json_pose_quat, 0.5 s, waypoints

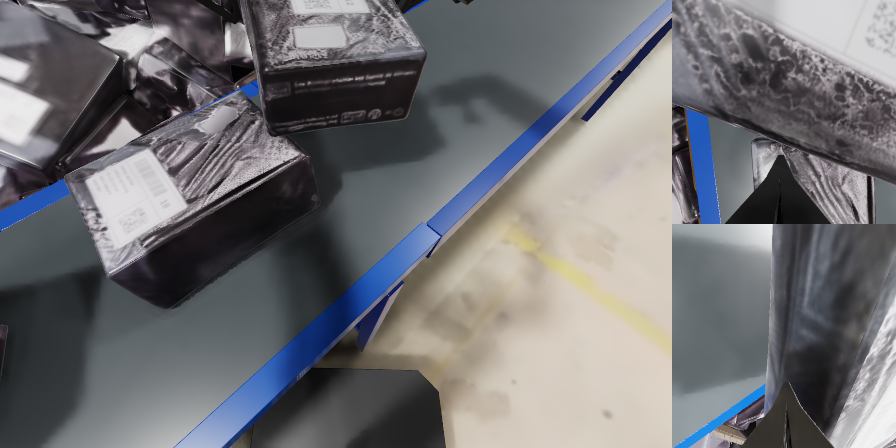R 720 -48 240, -2 48 -88, -34 82 45, 0. L 671 181 261, 20 -35 -92, -80 -60 6, 0. Base. Camera 217 26 469, 50 2 -87, 2 -100 -1
{"right": {"position": [0.720, -0.048, 0.240], "rotation": [0.031, -0.169, 0.955, 0.243], "gripper": 0.000}, "left": {"position": [0.671, 0.181, 0.261], "rotation": [0.114, 0.879, -0.432, 0.169], "gripper": 0.000}, "base": [0.000, 0.000, 0.000]}

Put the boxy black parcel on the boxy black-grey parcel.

{"right": {"rotation": [0.032, -0.168, 0.955, 0.243]}, "base": [-0.008, 0.024, 0.000]}
